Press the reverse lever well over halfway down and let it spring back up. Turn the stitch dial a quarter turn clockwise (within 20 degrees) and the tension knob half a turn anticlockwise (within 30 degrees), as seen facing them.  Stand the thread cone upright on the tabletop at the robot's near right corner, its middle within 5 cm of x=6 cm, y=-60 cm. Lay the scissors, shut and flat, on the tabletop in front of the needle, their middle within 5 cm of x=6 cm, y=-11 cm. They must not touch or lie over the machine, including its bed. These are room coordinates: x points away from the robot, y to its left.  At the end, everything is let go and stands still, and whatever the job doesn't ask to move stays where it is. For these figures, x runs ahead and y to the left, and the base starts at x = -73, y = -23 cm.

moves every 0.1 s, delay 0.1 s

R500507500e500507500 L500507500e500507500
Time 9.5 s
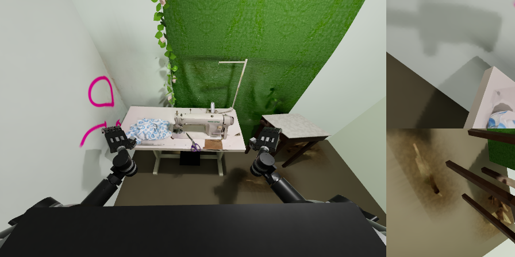C550 R617698378484563576599505516117e616653260 L370693377518561577598493483122e373652258 E500548

R500514500e500514500 L500514500e500514500
R500518500e500518500 L500518500e500518500
R500518500e500518500 L500518500e500518500
R500518500e500518500 L500518500e500518500
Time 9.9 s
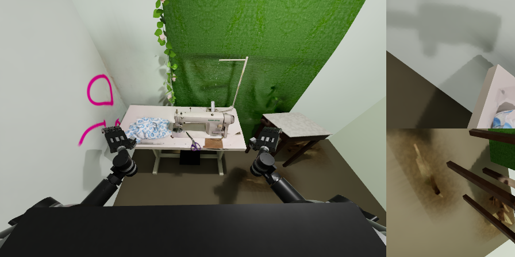C549 R623697379485563576599505515117e621651261 L377692380519561577598493482122e378651261 E500548

R500518500e500518500 L500518500e500518500
R500518500e500518500 L500518500e500518500
R500518500e500518500 L500518500e500518500
R500512500e500512500 L500512500e500512500
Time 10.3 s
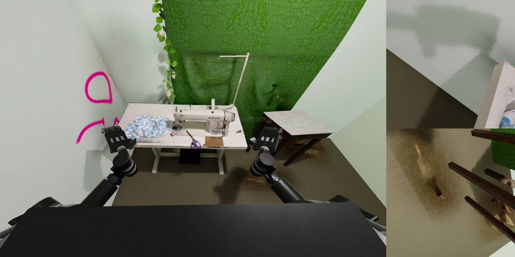C549 R621696375485563576599505516117e619649257 L374691374518561577598493483122e377649256 E500548

R500506500e500506500 L500506500e500506500
R500503500e500504500 L500503500e500504500
R500503500e501505500 L500503500e499505500
R500503500e501506500 L500503500e499506500
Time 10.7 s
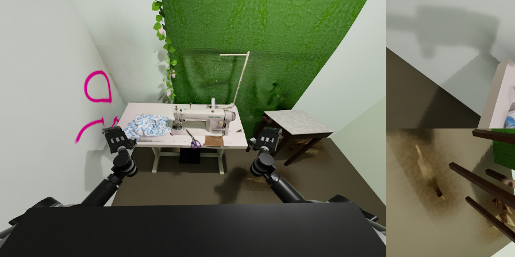C550 R623700378484563576599505516117e622653260 L376695376518561577598493483122e380653258 E500548

R500504500e500504500 L499503500e500504500
R500503500e500503500 L499502500e500503500
R500503500e500504500 L500503500e500504500
R500503500e501505500 L500503500e500505500
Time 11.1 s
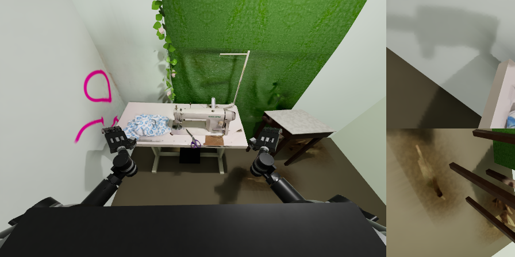C550 R623700378484563576599505516117e622653260 L376695376518561577598493483122e380653258 E500548

R500503500e501506500 L500503500e499506500
R500504500e500505500 L500504500e499505500
R500503500e500504500 L500503500e500504500
R500503500e501505500 L500503500e500505500
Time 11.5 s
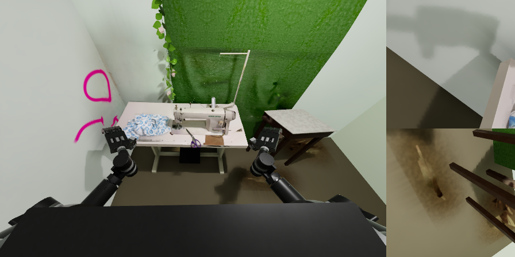C549 R625698382484563576598505517117e624651264 L379693379517561578598493484122e382651261 E500548

R500503500e501506500 L500503500e499506500
R500504500e500504500 L500503500e499504500
R500503500e500503500 L499503500e500503500
R500503500e500504500 L499503500e500504500
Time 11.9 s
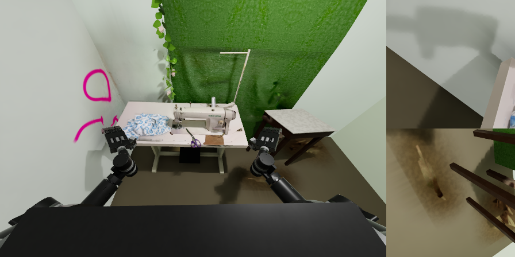C549 R625698382484563576598505517117e624651264 L379693379518561578598493484122e382651261 E500548

R500503500e501505500 L500503500e500505500
Re501505500 Le499505500
Re500503500 Le499503500
Re500501500 Le500501500
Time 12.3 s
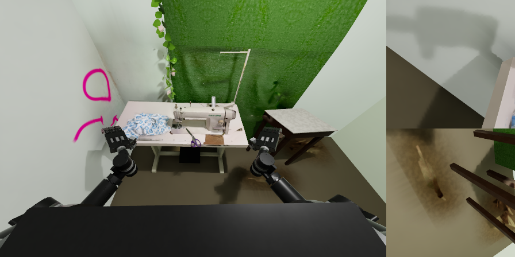C549 R625697382484563576598505517117e624651264 L379692379517561577598493484122e382651261 E500548

Re500501500 Le500501500
Re500501500 Le500501500
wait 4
R496502499499498499500 L503507497500500496493
R492504498497496497500 L507514494499500493493
R488506496496493495495 L512521489499499489500
R484506495495490494495 L516526486499499485500
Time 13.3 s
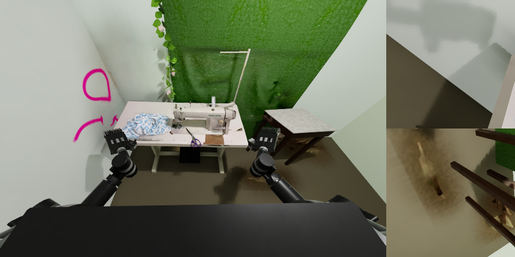C549 R623698382483566573598502521114e625651263 L381696378522559577598485484116e382651259 E500548

R480508492494488492500 L522532481498498480492
R477509490494486490500 L526535477498497476493
R477508489494485489491 L528533475498497476496
R478507489494486489491 L528531474498496476495
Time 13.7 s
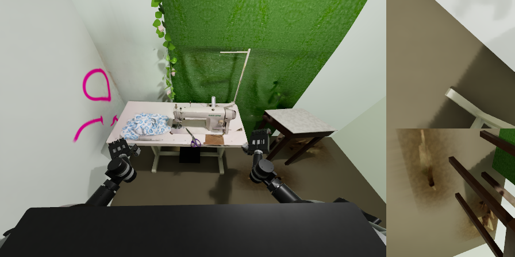C549 R614701378479575563591491540107e627652260 L391709370537551578588455487105e384653252 E500548

R478506489495486489500 L529527474498495476496
R478505488495486488500 L529523474497494477495
R480505487496486488491 L529519474497493477496
R480504487497486489492 L529516474497492476495
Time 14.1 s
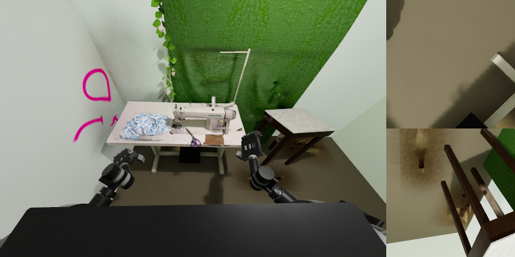C549 R604703373482583553578479559098e631652256 L404720359547537580567426495095e385654244 E500548

R481503486497486488496 L528513474497492477496
R481503486497486488495 L527511475497491478495
R481503486498486488496 L526508475497490478500
R482502485499487488495 L526505476496490478500
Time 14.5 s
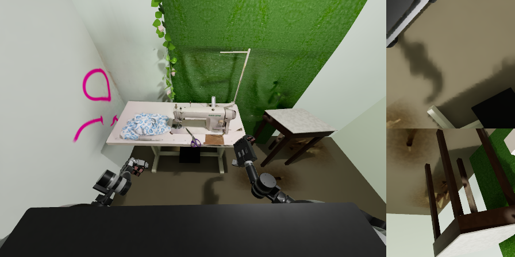C549 R596704367487588546558469575086e635652253 L417725349547523585537407505088e387654235 E500548

R482502484499487488500 L524502476496490478491
R481502483499486488500 L523500477496489478491
R482502482500486488491 L521499478495488479496
R482502482500486488492 L520497479494487479495
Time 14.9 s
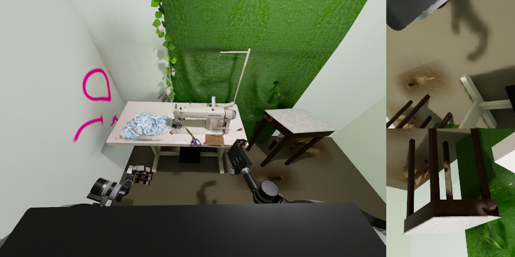C549 R588704360495590544535461585079e640651249 L427725339538513591503401513076e389653226 E500548

R482502481500486488496e505500483 L518495479494487480496
R482502480501486489495e503501479 L516494479494487480495
R483503477501487489496 L515493480494487480496
R482502476501486489495 L513492481493486481495
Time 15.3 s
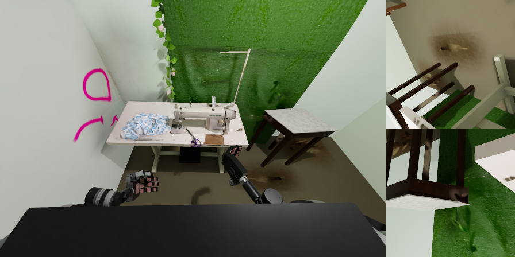C549 R580705352502589545508455589067e643651244 L435722331523512597469407518065e393652217 E500548

R481502475501486490500 L512491482492486481500
R482502474502486490500e507498482 L511490482492486481495
R481503472502485490495e506498479 L509490482491485482494
R482504469501486491495 L508490482491485482500
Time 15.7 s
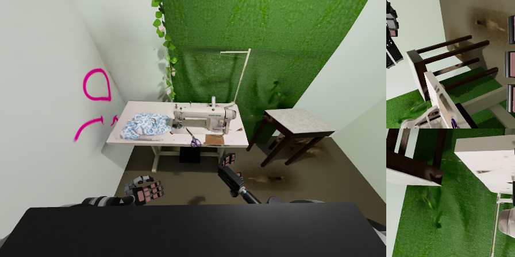C549 R572705341506587549481453586063e648649240 L440718324506518598440422518059e397649210 E500549

R482503468501486491500 L506490483491486482500
R481502467502485491500 L505490483490486483500
R481502465502485493500e511495488 L504490483489485484500
R481502464502485493500e510495488 L504490483489485484500
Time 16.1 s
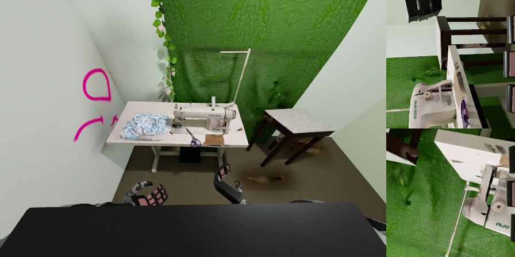C549 R568708322507584553456454578060e657650233 L447716313492533594419443512058e406649199 E500549

R482503460502485494500 L503490483488486484500
R481502459502485494500 L502490483488486484500
R482501456502485495500 L501489483488485484500
R482500455502484496500 L501490482487485484500
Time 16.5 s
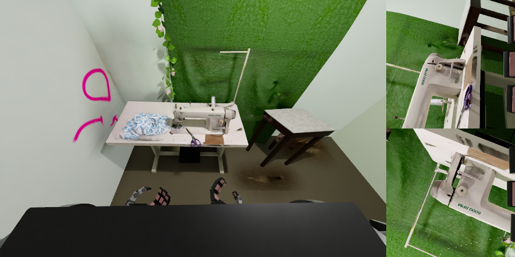C549 R560709305502582557436457564061e662647230 L449711306482552584406466501058e413645194 E500549

R485500458501486497500 L501491484488488487500
R488500462500489498500 L501492486489490489500
R491500468500491499500 L501494488491491490500
R493500472499492499500 L500495490492493492500
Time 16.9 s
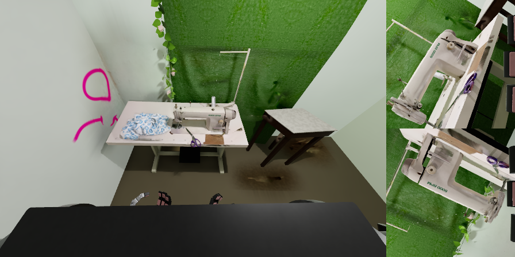C549 R554708287493580560423458548061e666644226 L449707299480569570402484488058e418641190 E500549

R495500479499494499500 L500496493494495494500e495482500
R495496484499495499500 L501494495496496496500e492478501
R497496492499497499500 L500497496498498498500
R499497498 L500498499
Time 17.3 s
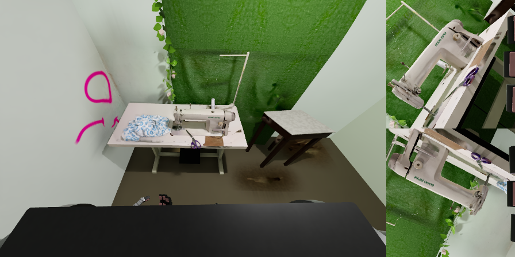C549 R542709277489580559419458542061e655640220 L440707294481576563402491482058e408636188 E500549

hold
hold
hold
hold
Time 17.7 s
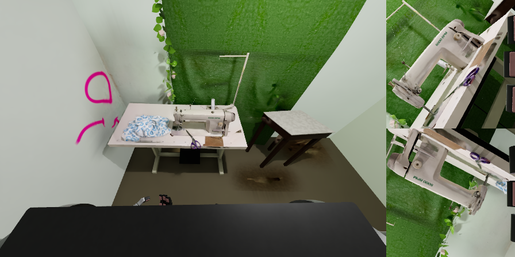C549 R542710277489580559419458542061e655640220 L440708294481576562402491481058e408636188 E500549

B505499500
B510498501
B514496501
B518495502
B520494502
B521493502
B522493503
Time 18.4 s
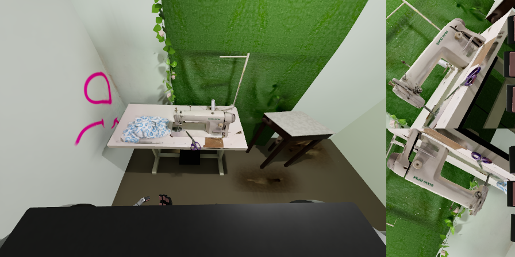C550 R543712282489580559419458541061e656643225 L441711298481576562402491480058e410639191 E500549

B522493503
B522493503
B522493503
B521493503
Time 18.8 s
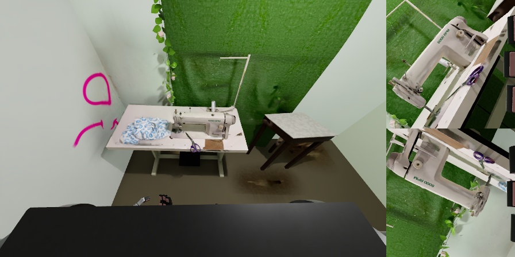C550 R550710283489580559419458542061e662641226 L447709300481576562402491481058e415637194 E500549

B521493503
B521492503
B521492503
B522492503
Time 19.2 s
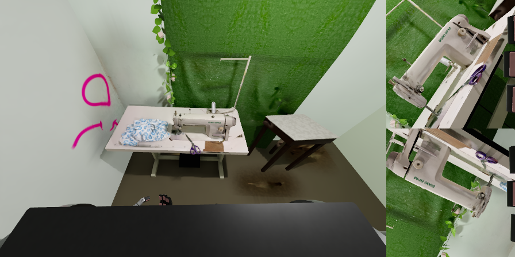C549 R550713279489580559419458541061e663644222 L448712295481576562402491481058e416640189 E500549

B522493503
B522493503
B522493503
B522493503
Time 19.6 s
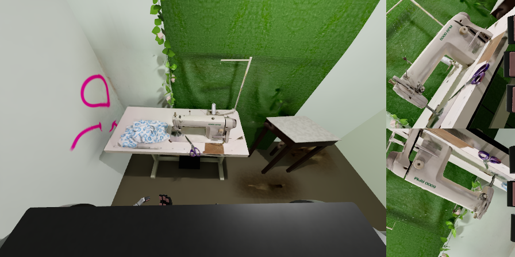C550 R548716284488580559418458540061e662646229 L445714299480576562403491479058e415643192 E500549

B522493503
B522493503
B521493503
B521492503
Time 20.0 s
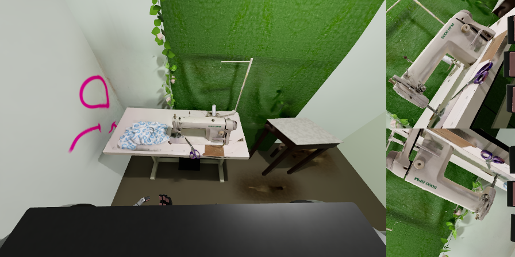C550 R543713281488580559419458541061e657643225 L441711296480576562402491480058e411639190 E500549

B521492503
B521492503
B522493503
B522493503
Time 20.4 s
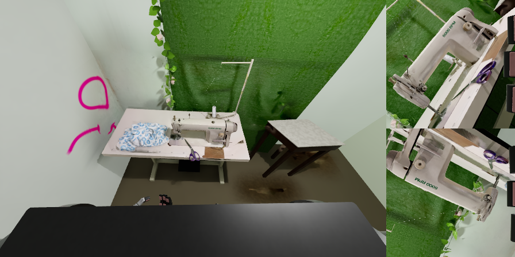C550 R544712281489580559419458541061e657643224 L442711297481576562402491481058e410639191 E500549

B522493503
B522493503
B522493504
B521493503
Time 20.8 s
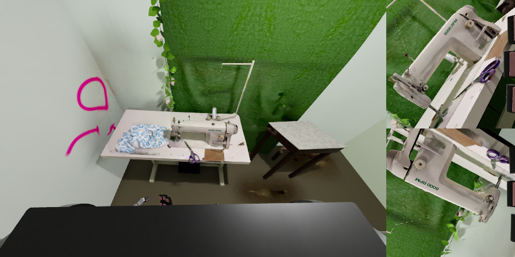C549 R546718283489580559419458542061e658648226 L444716300481576562402491481058e411644194 E500549

B521493503
B521492503
B521492503
B522492503
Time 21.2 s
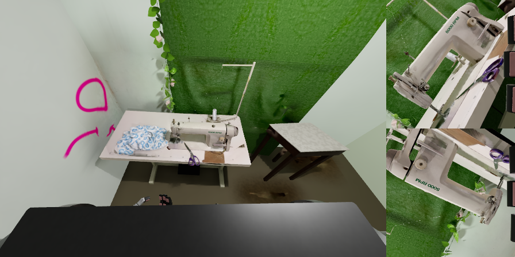C550 R546715281489580559419458541061e659645224 L443713297481576562402491481058e412641191 E500549

B522493503
B522493504
B522493504
B521493503
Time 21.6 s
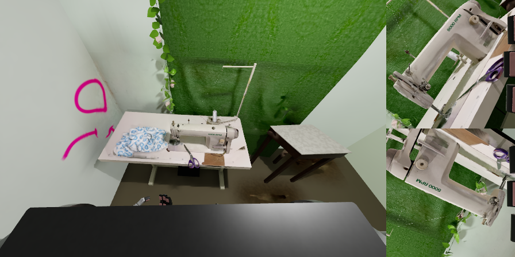C550 R545713282489580559419458542061e658643224 L443711298481576562402491481058e411639192 E500549

B521493503
B521493503
B521492503
B522492503
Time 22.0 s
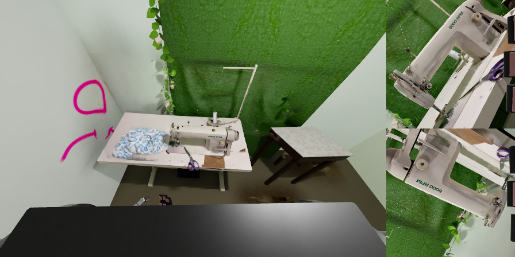C550 R547713281489580559419458541061e660644224 L445712297481576562402491481058e413640191 E500549

B522492503
B522493503
B522493503
B522493503
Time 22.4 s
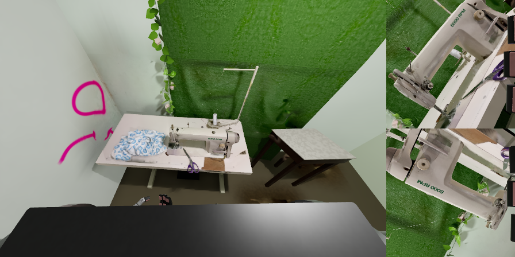C550 R548714281488580559419458540061e662645226 L446713296480576562402491480058e416641190 E500549

B521493503
B521492503
B521492503
B521492503
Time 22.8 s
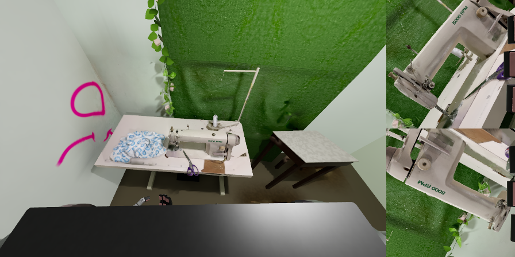C549 R548713282489580559419458541061e661644226 L445712299481576562402491481058e414640192 E500549

B522493503
B522493503
B522493503
B522493503
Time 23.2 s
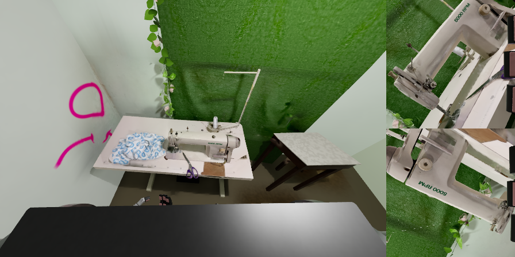C549 R546712281490580559420458542061e658643222 L444711299482576563402491482058e411639193 E500549

B521493503
B521493503
B521492503
B521492504
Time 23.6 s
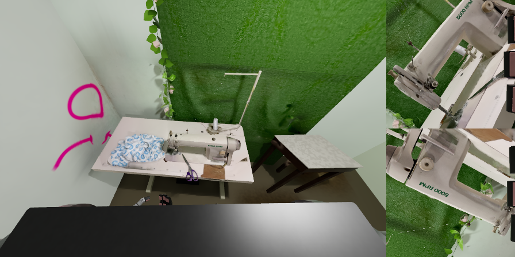C549 R547711280488580559418458540061e661641226 L444709295480576562403491479058e415637188 E500549

B522492504
B522493503
B522493503
B522493503
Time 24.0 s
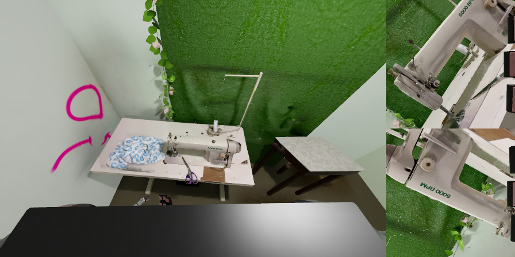C550 R544714281489580559419458541061e657645224 L442713297481576562402491481058e411641191 E500549

B521493503
B521492503
B521492503
B521492503
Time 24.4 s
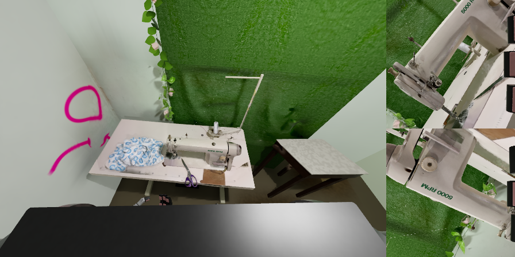C549 R545713281489580559419458542061e658643223 L443711298482576562402491482058e410639192 E500549

B522493503
B522493503
B522493503
B522493503
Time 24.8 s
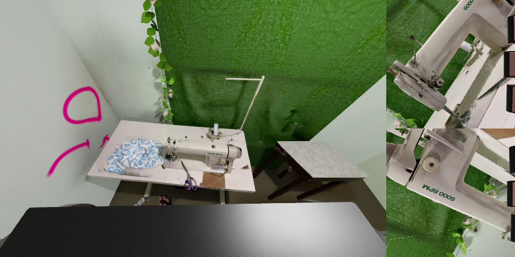C550 R547712279488580559418458540061e661643224 L444711294480576562403491479058e414639188 E500549

B521493503
B521492503
B521492503
B521492503
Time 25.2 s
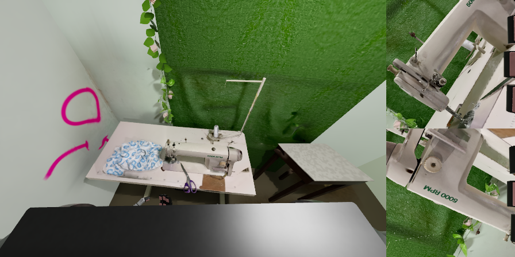C550 R548715287489580559419458542061e661646230 L445714303481576562402491481058e414642197 E500549

B522493503
B522493503
B522493504
B522493504
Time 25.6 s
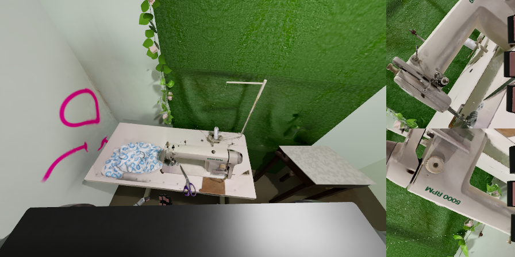C550 R542718284489580559419458542061e654648226 L439716301482576562402491482058e407644195 E500549

B521492503
B521492503
B521492503
B521493503
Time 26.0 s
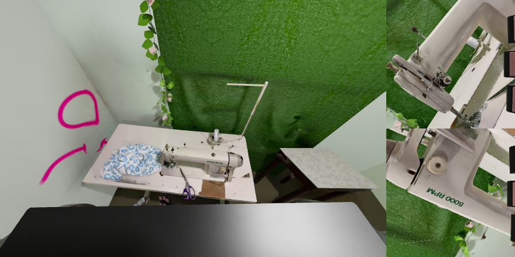C550 R546712282489580559419458541061e659643225 L444711298481576562402491481058e412639192 E500548

B522493503
B522493503
B522493503
B522492503
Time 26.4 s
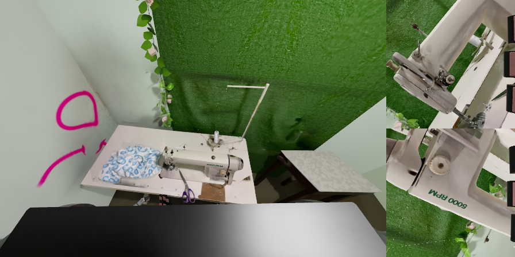C549 R547714281489580559419458541061e660645224 L445713298481576562402491481058e413641191 E500548

B521492503
B521492503
B521492503
B521493503
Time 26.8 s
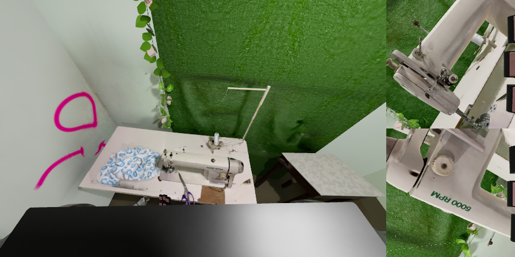C550 R544712283489580559419458541061e657642227 L441710300481576562402491481058e410639193 E500548

B521493503
B522493503
B522493504
B522493504
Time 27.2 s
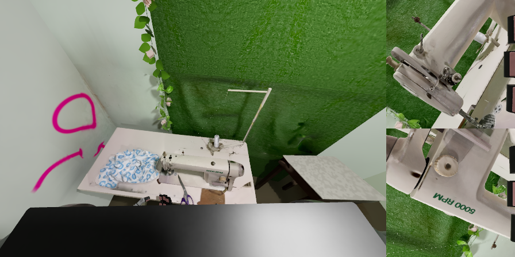C550 R545713280489580559419458542061e658644223 L442712297481576562402491481058e411640191 E500548

B522492503
B521492503
B521492503
B516494503
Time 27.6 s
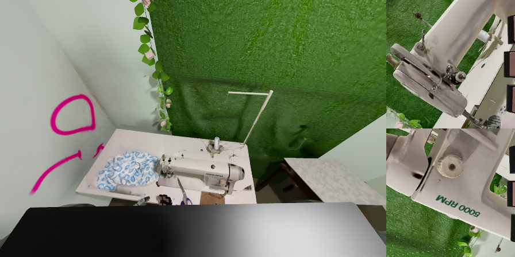C550 R546713281489580559419458541061e659643224 L444711297481576562402491481058e412639191 E500548

B512495502
B507497501
hold
hold
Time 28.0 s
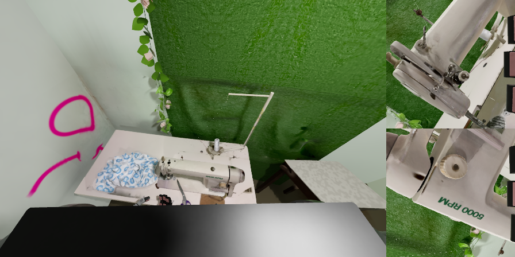C549 R546712281489580559419458542061e658643224 L443711298481576562402491481058e412639192 E500548

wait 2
R499500503 L502500503
R498501506 L505500506
R497501511 L509501510500501500500
R496501515 L511502513
